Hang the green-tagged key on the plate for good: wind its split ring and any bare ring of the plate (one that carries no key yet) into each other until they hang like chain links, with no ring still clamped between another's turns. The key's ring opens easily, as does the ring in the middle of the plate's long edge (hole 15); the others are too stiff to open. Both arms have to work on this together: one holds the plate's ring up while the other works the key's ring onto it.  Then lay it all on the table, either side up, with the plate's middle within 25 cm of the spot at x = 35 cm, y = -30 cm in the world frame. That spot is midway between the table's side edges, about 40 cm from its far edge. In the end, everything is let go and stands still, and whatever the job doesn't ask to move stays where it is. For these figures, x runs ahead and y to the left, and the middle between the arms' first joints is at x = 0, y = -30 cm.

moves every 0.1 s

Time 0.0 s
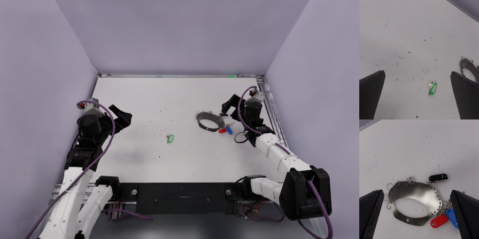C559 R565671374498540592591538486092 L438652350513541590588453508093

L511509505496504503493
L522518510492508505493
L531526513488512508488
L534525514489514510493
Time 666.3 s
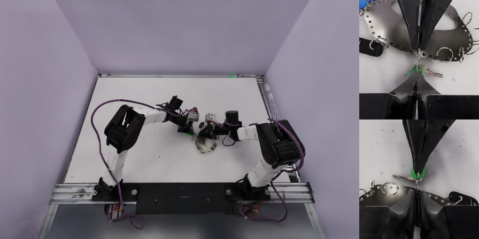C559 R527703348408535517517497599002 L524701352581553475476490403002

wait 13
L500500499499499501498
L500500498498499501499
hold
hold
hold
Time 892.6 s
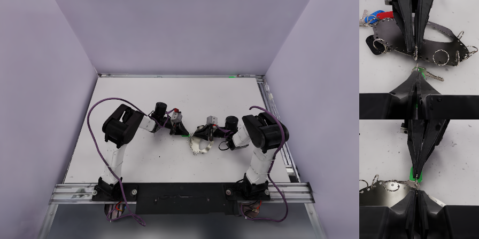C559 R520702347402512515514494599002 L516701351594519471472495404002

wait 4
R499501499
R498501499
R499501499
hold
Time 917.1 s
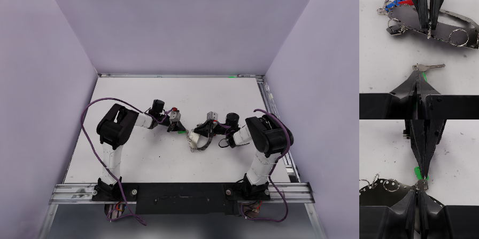C559 R520696349402511517517496599002 L512702358594530484481507402002

R507487496499498505499 L499506492500499505499
R506486496499498505499 L499506492498500503499
R506486496500498505499 L499505491497500502499
R505488496500498504499 L500504491497501502499
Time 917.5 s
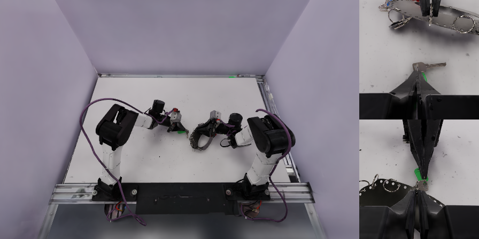C559 R522693349402507518518497598002 L512702358593533486482507402002

R505488495500498504499 L500504490497501501499
R505488496500498504499 L501502492
R504489496500498504499 L500501494
R503492497500498503499 L500499498
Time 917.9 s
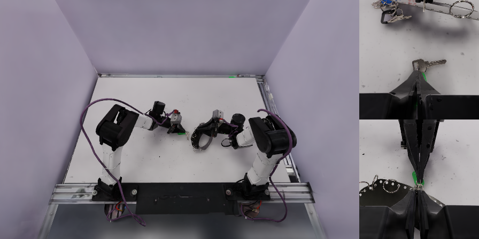C559 R523690349402504518518498598002 L512703356593533484481506402002

R501494497501497502499
R501497497
R501498497
R501499498
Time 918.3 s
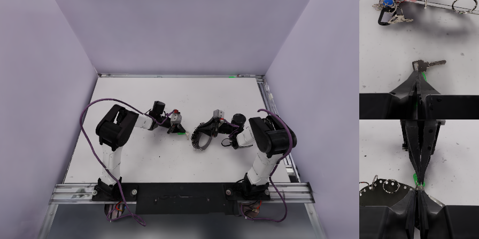C559 R523689349402503517517498599002 L512703356593533484481506402002

hold
hold
hold
hold
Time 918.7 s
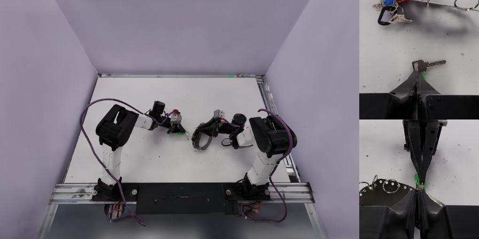C559 R523689348401503516516497599002 L512703356593533484481506402002

hold
hold
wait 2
L496500500
L491500501500500501499
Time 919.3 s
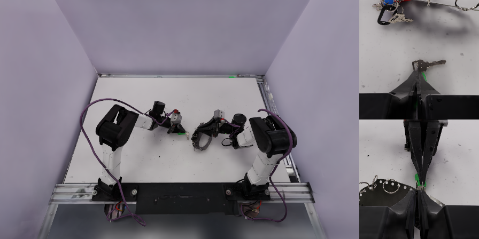C559 R523689348401503515515497599002 L512703356593533484481505402002

L488499501
L485499502
L487498503
L488499503
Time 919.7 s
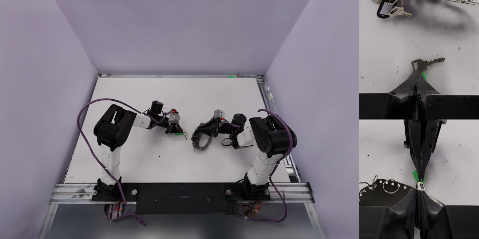C559 R523689348401503515515497599002 L509703356592534484482503402002

L489499502
L489498502503502500499
L491500502
L494501502503501500499
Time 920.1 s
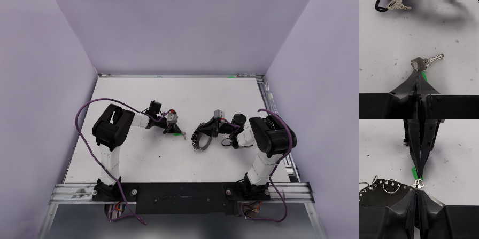C559 R523689348401503515515498599002 L506704356592536483481502402002

L497502503503501499499
L498502504503501498499
L498502504503501499499
L498502504503501499499
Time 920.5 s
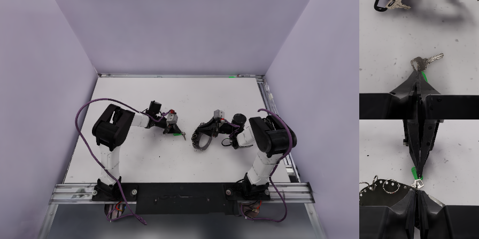C559 R523689348401503515515498599002 L506704356592536483481503402002

L498502504
L498502504
L498502504
L499502504
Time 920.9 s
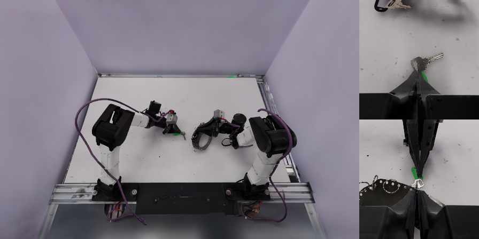C559 R523689348401503515515498599002 L506704356592536483481505402002

L499502503
L500502502
L501502501
L501503500
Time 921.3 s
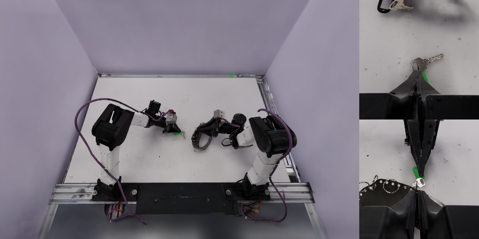C559 R523689348401503515515498599002 L506704357592535484480506402002

L500504499
L500503499
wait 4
L500502500
L500503500
L500504500
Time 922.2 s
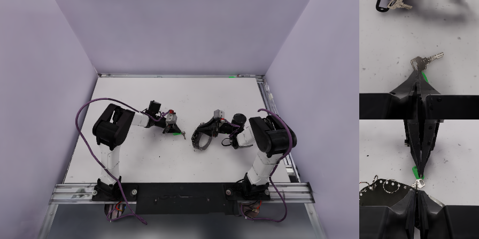C559 R523689348401503515515498599002 L506704356592535483480506402002

L500504500
L500504500
L500504500
L499504500
L499504500
L499504500
L499504500
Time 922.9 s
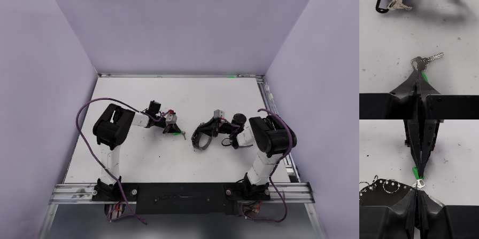C559 R523689348401503515515498599002 L506704356592534483479506402002

L499504500
L499504500
L499504500
L499504500
L499504500
L499504500
L499504500
L499503500499499501514
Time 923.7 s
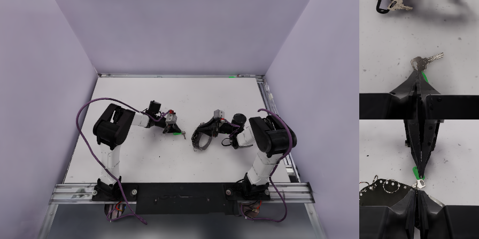C559 R523689348401503515515498599002 L506704357593534483479507402002

L499502499499499501505
L499502499
L499501498
L498502498
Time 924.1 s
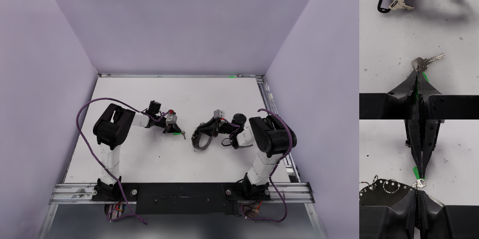C559 R523689348401503515515498599002 L506705357593534483480507402004

L499501498
L499501498
L499501498
L499501498
L499501498
L499501498
L499501498
L499501498
L499501498
L499501498
L499501497
L499501497
L499501497
L499501497
L499501498
L499501498
L499501498
L499501498
L499501498
L499501498
L499501498
L499501498
L499501498
L500500499500500505505
L500500499501500510505
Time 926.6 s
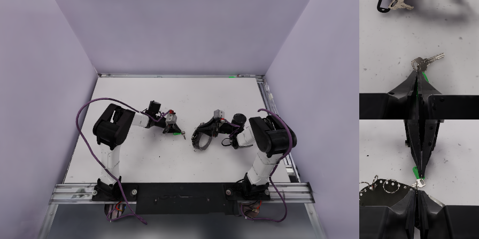C559 R523689348401503515515498599002 L506705357593534483480507402004

L500500499501500514500
L500500502502499517500
L500500502503499518500
L500499502504500518500
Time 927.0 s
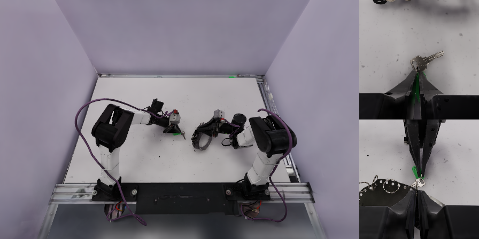C559 R523689348401503515515498599002 L506705356587547484480504402006

L500498502504500518500
L500498503504500518500
L499498503504500518500
L499497503505500518500
